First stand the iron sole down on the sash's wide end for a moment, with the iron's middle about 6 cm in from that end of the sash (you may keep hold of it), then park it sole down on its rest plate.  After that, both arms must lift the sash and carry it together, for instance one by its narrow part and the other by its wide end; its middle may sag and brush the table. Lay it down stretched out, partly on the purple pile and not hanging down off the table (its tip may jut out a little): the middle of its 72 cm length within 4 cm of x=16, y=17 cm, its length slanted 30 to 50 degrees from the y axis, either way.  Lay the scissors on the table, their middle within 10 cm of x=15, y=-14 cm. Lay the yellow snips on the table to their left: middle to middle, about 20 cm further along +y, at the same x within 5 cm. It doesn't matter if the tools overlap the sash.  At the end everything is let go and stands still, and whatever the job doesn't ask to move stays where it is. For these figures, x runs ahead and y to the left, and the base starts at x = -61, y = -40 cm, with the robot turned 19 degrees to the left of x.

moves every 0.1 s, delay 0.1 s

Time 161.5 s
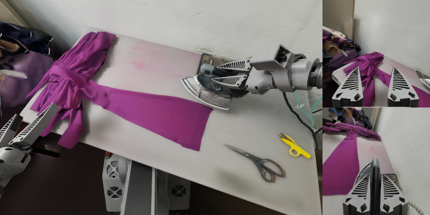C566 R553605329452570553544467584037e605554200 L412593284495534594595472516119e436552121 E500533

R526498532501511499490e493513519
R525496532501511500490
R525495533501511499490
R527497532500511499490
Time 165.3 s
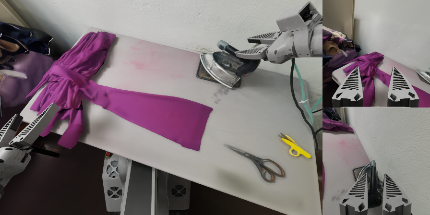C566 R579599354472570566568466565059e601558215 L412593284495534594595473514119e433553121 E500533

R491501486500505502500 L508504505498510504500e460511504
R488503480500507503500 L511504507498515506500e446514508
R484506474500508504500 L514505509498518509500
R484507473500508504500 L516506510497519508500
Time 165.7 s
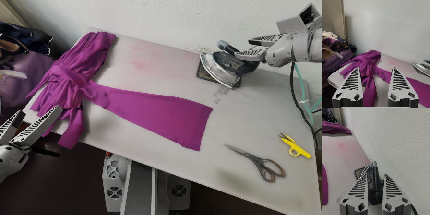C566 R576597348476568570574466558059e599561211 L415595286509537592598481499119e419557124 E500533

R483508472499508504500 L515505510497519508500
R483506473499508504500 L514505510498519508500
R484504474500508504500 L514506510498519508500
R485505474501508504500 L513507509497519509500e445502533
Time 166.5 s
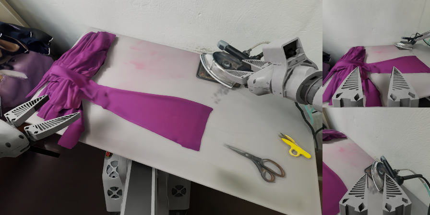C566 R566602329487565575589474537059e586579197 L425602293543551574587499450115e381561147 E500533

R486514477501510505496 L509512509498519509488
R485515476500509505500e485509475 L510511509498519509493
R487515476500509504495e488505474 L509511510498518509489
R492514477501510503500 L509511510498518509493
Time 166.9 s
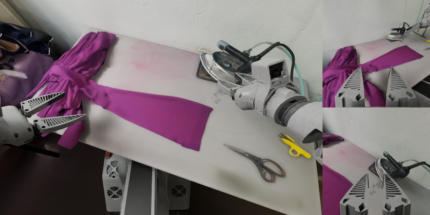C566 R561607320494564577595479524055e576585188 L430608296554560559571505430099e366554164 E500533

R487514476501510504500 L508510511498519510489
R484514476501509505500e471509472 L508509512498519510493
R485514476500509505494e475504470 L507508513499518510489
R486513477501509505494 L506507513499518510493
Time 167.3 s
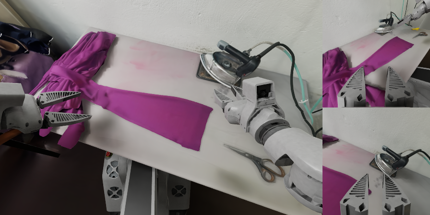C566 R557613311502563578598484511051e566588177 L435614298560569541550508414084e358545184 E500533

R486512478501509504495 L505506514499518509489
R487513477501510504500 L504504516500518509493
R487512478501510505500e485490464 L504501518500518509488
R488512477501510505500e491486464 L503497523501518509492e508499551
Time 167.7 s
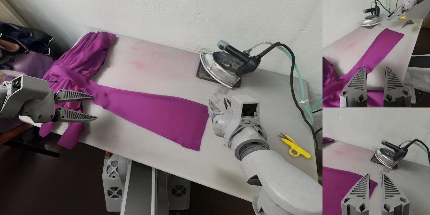C566 R552617303509562578599489497046e557587164 L440622298560578519524505403069e357537205 E500533

R488513477501510504495 L505493528503517509489e512508549
R488513477501510504495 L512493526502517507493
R489512478501510505495 L512495522501517506489
R491511480501509504500 L511496519501515505493
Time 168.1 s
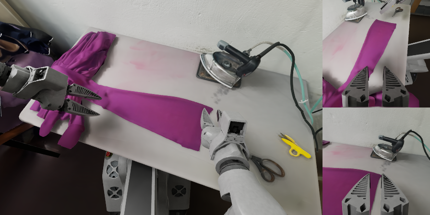C566 R547622294515562577599495485040e552582152 L442625303553585503499505400054e361538223 E500533

R494509485500506503500 L509496515501511504500e512489533
R496508487500505502500e482490484 L506497512501509504492e509480529
R497506489501505502500e479490485 L503495514501508503492
R495507490500504503500 L503494514501507502500
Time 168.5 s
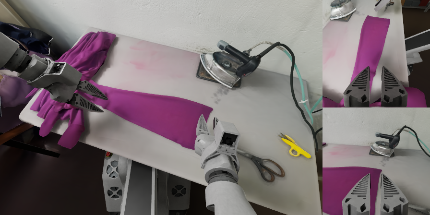C566 R545625289520562576597497477039e547578145 L445627306548588495484503401041e365536235 E500533

R496506492500504502500 L504496509501506502500
R497504493500503501500 L504496507501504502500
R499503495 L503497505500503501500
R499503495500502501495e485494493 L502499504500503501493
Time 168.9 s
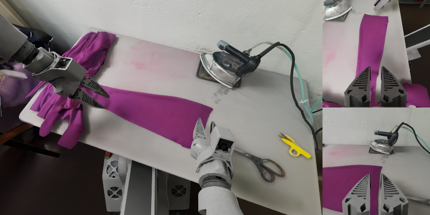C566 R544627287521562575597499474039e543575142 L446628308545589492478502402041e368532241 E500533

R498503495500503501495e482493492 L502499504500504501493
R496505493500503502500 L503500503500504502500e507487513
R498503495 L503497504500503501500e505486510
R500502497 L502493507
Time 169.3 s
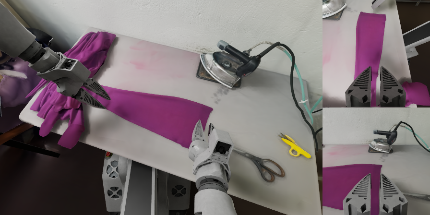C566 R543628285522562575596500472034e539574140 L447629307542590488473500404034e369530245 E500533

Re494498498 L501495505
Re494499499
hold
hold
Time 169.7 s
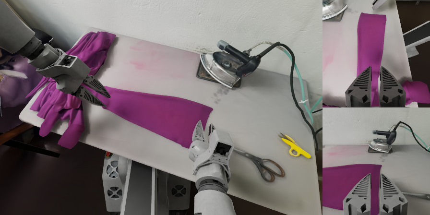C566 R543627285523562575596500471034e538573139 L447628309542590489473501404034e370528246 E500533

hold
hold
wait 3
R501504502 L501505499
R502509504 L502510499
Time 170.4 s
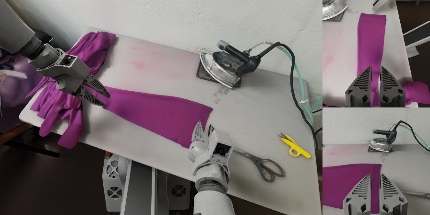C566 R542629284522563575596500471034e538573139 L447628309543590489473501404034e370528246 E500533

R503515507 L503519497
R506518510 L503526496e504499504
R506517509 L502524496e504497505
R506513507e496503504 L501512504
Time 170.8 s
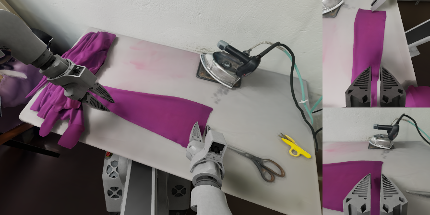C566 R542637286522563575596501471034e538574140 L448637307542590488473500404034e371529247 E500533

R505508504e496501502 L500508503
R504505502 L500508499
R504503501 L499505499e501495502
R504502500 L499503499e500494502
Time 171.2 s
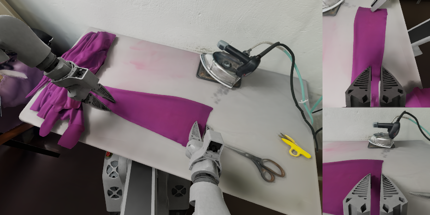C566 R543638288522562575596501471034e537575141 L449639308543590489473501404034e372529248 E500533

R503501500500501500465 L498500500501500501466
R503501500500501500465 L498501499500500501466
R501503500499500500484 L497502499500500501484
R500502500499500500492 L498501500500500500493
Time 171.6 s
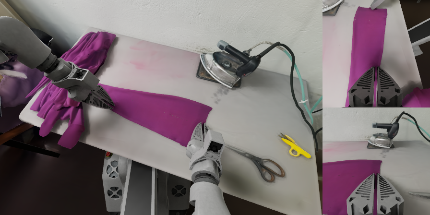C566 R543638288523562575596501471008e537575141 L449639308543590489473502404008e372528248 E500533

R500501500500500500492 L498501500500500500493
R501501500500500500492 L499501500500500500493
R500496500 L499496500
R500491500 L499491500
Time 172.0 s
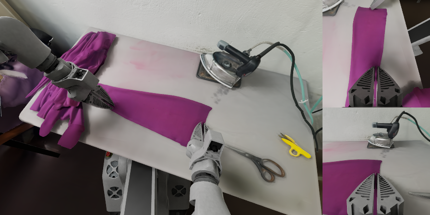C566 R543638288522562575596501471008e537575141 L448639307543590489473501404008e372527248 E500533

R499480500 L500480501
R499471501 L501471502
R498465502 L501465502e495476499
R497463503 L501464502e496474499
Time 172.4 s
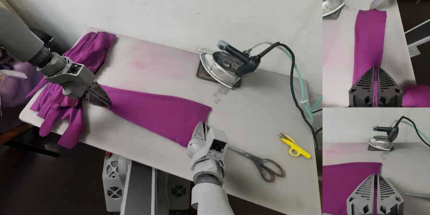C566 R543630287522563575596500471008e535576142 L448631306542590488472500404008e370523247 E500533

R497463504 L500461507
R498464504 L500464504
R498472503e480504510 L501474501
R499480503e482502508 L502481501
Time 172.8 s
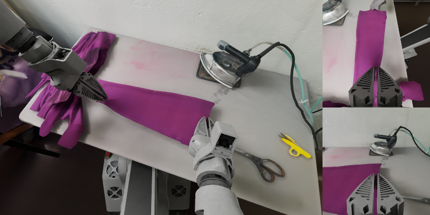C566 R541618288522562575596500471008e531577145 L448618307542590489473501404008e369516246 E500533

R500490501 L501489501e500488501
R501494502 L501494501e501490502
R501496501 L502494504
R501496501 L502497502
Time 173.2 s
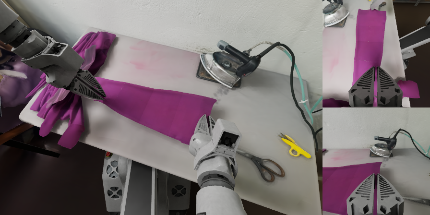C566 R541616288522562575596501471008e528577146 L448616307542590489473501404008e369513246 E500533

R501497501 L502499500
R502497501 L502499500
R501497501
R501498501
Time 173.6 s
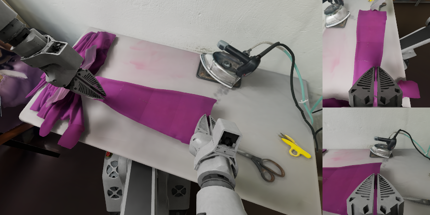C566 R541615288522562575596501471008e528578146 L448616308543590489473501404008e369513246 E500533

hold
hold
hold
R501500505500499500492 L500500501500499500493
R501500510500498500492 L499500501500497500493
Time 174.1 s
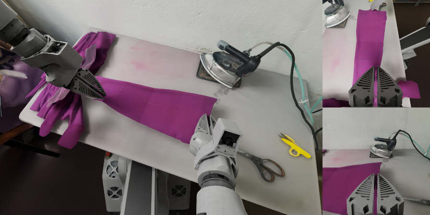C566 R541615289522562575596500471008e527579148 L448616308543590490473502404008e369513246 E500533

R500500522500495500492 L498500503500494501493
R499501530500492500492 L496500504500492501493e498491498
R500499536500491500492 L496499506500491500493e498490497
R500499538500491500492 L495496510500491500493
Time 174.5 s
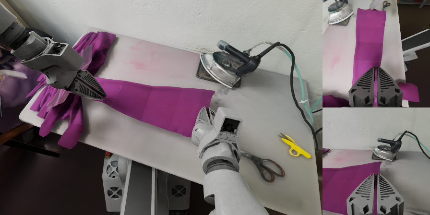C566 R541615298515562577598500480008e528586160 L448616308543590493482501402008e368512245 E500533

R499498539501491500492 L495498508500490500493
R498498539501491500492 L495501505500490500493
R497499539500491500492e548516548 L495500505500490501493
R500499538500491499492e550511548 L496500506500491501493
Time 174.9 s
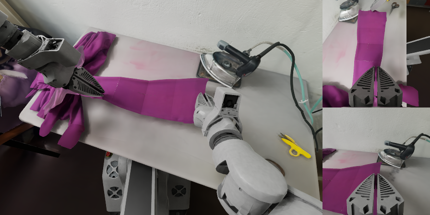C566 R538615312504562578600502493008e536593178 L446616311544590499495501400008e367510243 E500533

R503498541500491498492e545506546 L497500506500491500493
R502497542501491499492 L496500507500490500493
R500496540501492499492 L495501506500490500493
R498497539501492499492 L496501506500491500493
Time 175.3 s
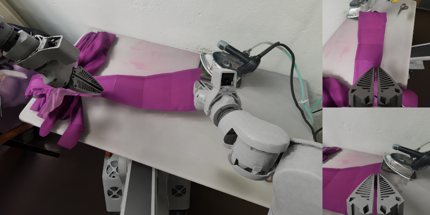C566 R538616327495563578600500506008e552594194 L445615314544590505508501400008e366510241 E500533

R494497539501491500492e539490534 L496501505500491501493
R493497539501491500492e543486533 L497501505499491501493
R496497539501492499492 L497501506499491500493
R495497538501492500492 L497502506500491500493
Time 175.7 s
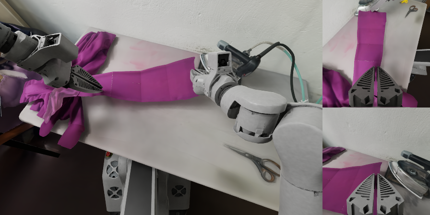C566 R533616341485563576598500519008e564590208 L444615316543590510520501402008e365510240 E500533

R495499538501492500492e531480531 L496504506500491500493
R494500538501492500492e529478531 L496506505500491501493
R496501538501493499492 L497508505500491501493
R495502538501493499492 L497509505499491500493
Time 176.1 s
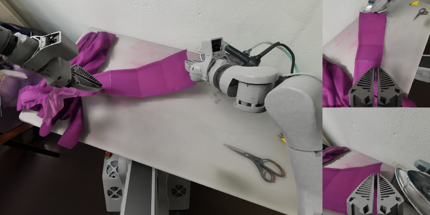C566 R528618354476563574595500531008e573584219 L442617319541590516532502405008e365511240 E500533

R494507535501493500492 L497513505499492500493
R495510533501494501492 L497516505500493501493
R496516528501495501492 L498519503500494501493
R496519526502496500492 L498521503499494500493
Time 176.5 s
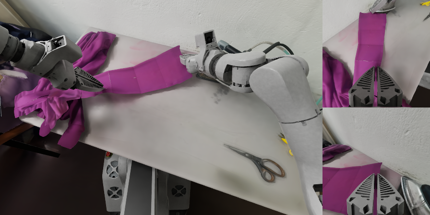C566 R524625365468563571591501541008e574580228 L442622321539590520541502409008e365514241 E500533

R499520519 L498521502499496500493
R500519514501499501492 L498520501
R501518508 L500517500
R503517505 L499516500
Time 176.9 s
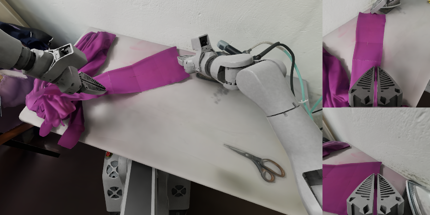C566 R523633370466562571590500543008e572579230 L441629321539590520544501410008e366517242 E500533

R502512503 L499512500
R501509501 L499509500
R501505501 L499505500
R500503500 L499503501
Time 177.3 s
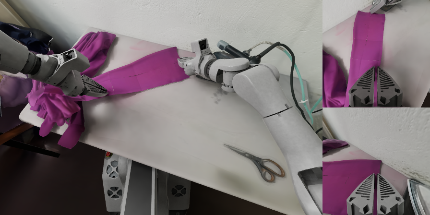C566 R524637371466562571590500543008e572580230 L442632321539590520544501410008e366518242 E500533

R500501500500500500529 L499502501500499500529
R500501500500500500529 L498502501500499500529
R500501500500500500523 L499502500500500500523
L499501500500500500505
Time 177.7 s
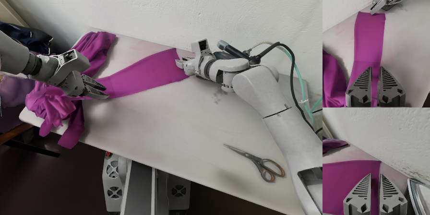C566 R524637371466562571590500543034e572580230 L441632321539590521545501411034e366518242 E500533

hold
hold
hold
R503493495 L497490499
R505485489 L494480498
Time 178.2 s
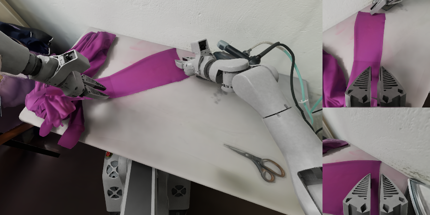C566 R524636371466562571590500543035e573580229 L441632321539590521545501411035e365517241 E500533

R508481486 L493474497
R508483484 L493474496
R505491489 L496484497
R502499494 L499493499
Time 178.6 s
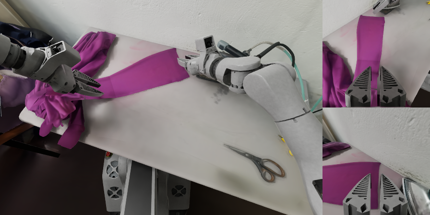C566 R526629366466562571590500543035e576579227 L438623320539590521545502411035e364514239 E500533

R501501498 L501498499
L501499498
L501499498
L501499499
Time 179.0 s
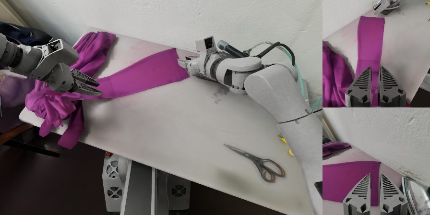C566 R526629366466562571590500543035e576579226 L438623320539590521545501411035e363514238 E500533

hold
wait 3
R503498496 L499497498
R505497492499499500500 L498494496
R509495483498497499500 L494488493
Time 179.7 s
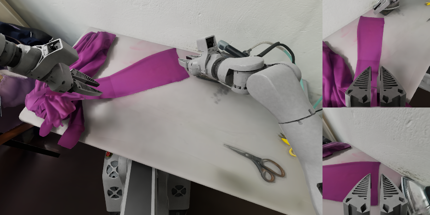C566 R527628364466562571590500543035e579578225 L438622319539590521545501411035e363513237 E500533

R513492477498497498500 L491483491
R516491473498497497500 L489480490
R516493469497496497500 L488479490
R516495468497495498500 L489482492
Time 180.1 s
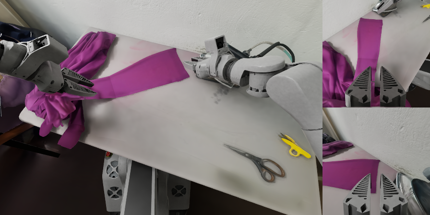C566 R533623355464564568588499547035e586574220 L435615315539590520545501411035e361510232 E500533

R517498468497496497500 L490485493
R517503467497496497500 L493491495
R517506466496495497500 L494494497
R517507466496495497500 L495496497
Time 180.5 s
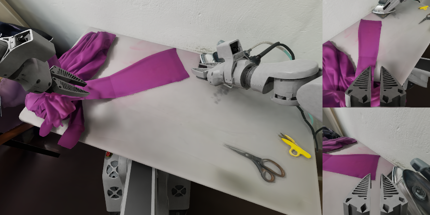C566 R541622343463568563585498552035e594568212 L432611312539590520545501411035e359508228 E500533

R517505468497495497500 L494496498
R515506466497495498505 L494497498
R515507465496495498505 L494497499
R515509464496494498500e508490476 L494496499
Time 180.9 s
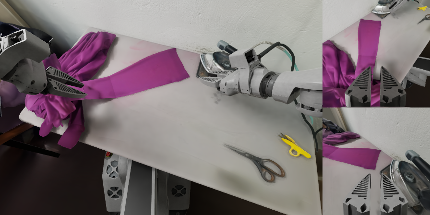C566 R549621332462572558582497557038e601561204 L431610310539590520545500411035e358507226 E500533

R515509465496494497500e504494476 L495496499
R514510464496495498500 L495496500
R514509464496495498500 L495496500
R514510464496495498505 L495496500
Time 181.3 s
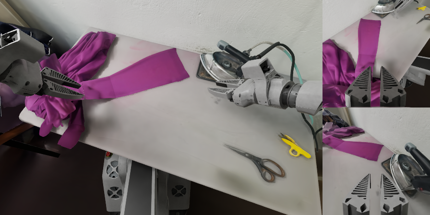C566 R556622320461575553578496563039e603557195 L429608309539590520545500411035e357506224 E500533

R514509464496495498505 L495496499
R515509464496495498500 L495496499
R515508464496495498500 L495495500
R514507465496495498500 L495495500
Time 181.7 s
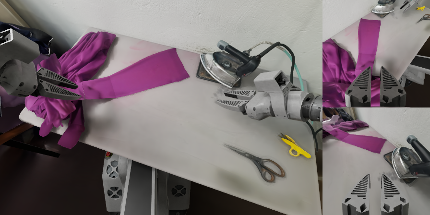C566 R563623308460579547573496568042e604554186 L427607308539590520545500411035e357506221 E500533

R514507465496495498500 L495496500
R515506466496495498505 L495496499
R516506466496495498505 L495496499
R516505466497495498500 L495496500
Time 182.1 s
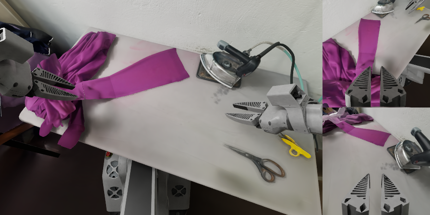C566 R570624295460582540568497573046e604551178 L426606306539590520545500411035e356505219 E500533

R516505466497496498500 L495496500
R515505466497496498500 L495496499
R516505467497495498500 L495496499
R516504467497495498505 L495496500
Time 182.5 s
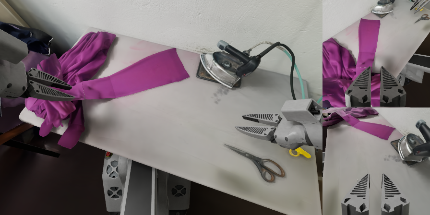C566 R577624283461585535563497577046e604549170 L424605305539590520545500411035e356505217 E500533

R518504467496495498505 L495496499
R518505466496495498505 L493499496
R519504467497496497500 L493502494
R519504467497496497500e499481481 L493506491e499520488
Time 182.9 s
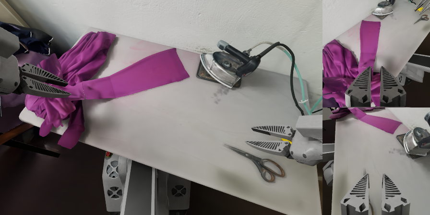C566 R585625271462588529558498581051e603545164 L423599307539590522545503411035e356506215 E500533

R517504466497495498500e501477483 L493513485e499520487
R515507466496495498500 L492519480496499500500e499516490
R514506470497496498500 L492521481495499501500
R512504478498497499500 L494520483494500501500
